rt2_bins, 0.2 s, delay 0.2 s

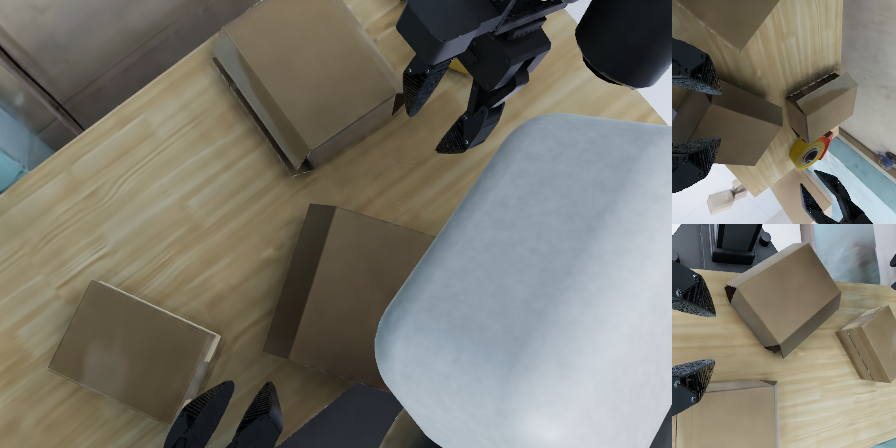R 269 -138 184, -6 47 -88, 99 -9 -11, 42. L 184 165 182, 33 -75 -57, -55 -64 53, 44. Camera 143 89 1048, 13 -11 -99, -64 -77 0

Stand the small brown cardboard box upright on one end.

0 123 139 121 121 136 156 140 117 120 120 119 137 118 139
